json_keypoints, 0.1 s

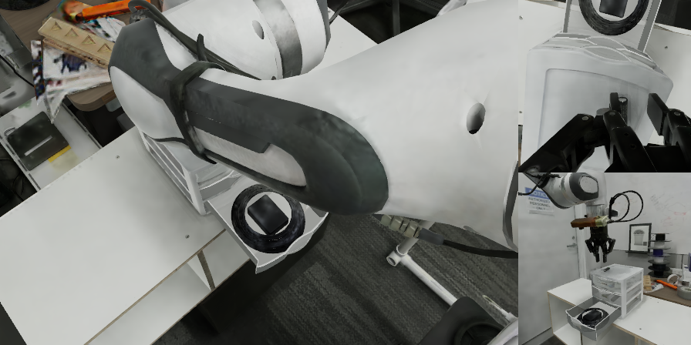R 632 -46 237, 7 1 -100, -20 98 0, 33. Camera 315 141 786, 35 -30 -89, -65 -76 0
{"arm": {"points": [623.6, -46.9, 357.1, 637.0, -71.7, 237.4, 626.2, -19.7, 237.2]}}

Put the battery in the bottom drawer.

{"arm": {"points": [654.1, -41.8, 353.3, 663.2, -67.8, 233.5, 650.0, -16.1, 233.2]}}
